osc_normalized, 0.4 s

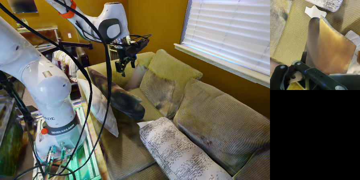R 378 142 551, 20 4 -98, -88 -43 -20, 88. Camera 100 -475 919, 37 72 -59, 89 -46 0

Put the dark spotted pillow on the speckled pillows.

[-0.118, -0.009, -0.243, 0.046, -0.052, 0.003, -1.00]
